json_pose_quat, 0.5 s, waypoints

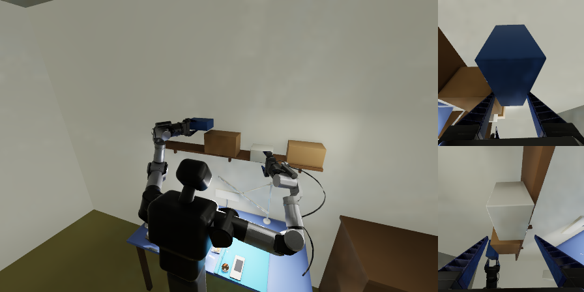R 475 -325 686, 90 44 0, -1 0 -100, 103. L 528 192 861, 92 -40 -1, 1 0 100, 67. Camera -552 -384 1150, 88 32 -35, 34 -94 0
{"right": {"position": [0.475, -0.325, 0.686], "rotation": [0.599, -0.599, 0.378, -0.373], "gripper": 0.103}, "left": {"position": [0.528, 0.192, 0.861], "rotation": [0.592, 0.592, 0.390, 0.384], "gripper": 0.067}}

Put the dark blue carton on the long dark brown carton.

{"left": {"position": [0.523, 0.053, 0.857], "rotation": [0.593, 0.597, 0.384, 0.380], "gripper": 0.052}}
